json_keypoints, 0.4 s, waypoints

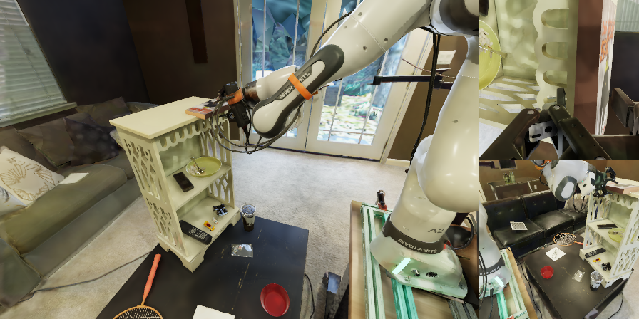R 668 -87 748, 91 -15 -39, 38 -6 92, 48. Camera 255 544 967, 40 -76 -52, -89 -44 -4
{"arm": {"points": [559.2, -68.6, 794.4, 655.1, -84.7, 716.3, 681.3, -88.8, 779.0]}}

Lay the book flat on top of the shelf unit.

{"arm": {"points": [535.3, -65.4, 817.7, 631.0, -81.3, 739.2, 657.4, -85.5, 802.0]}}
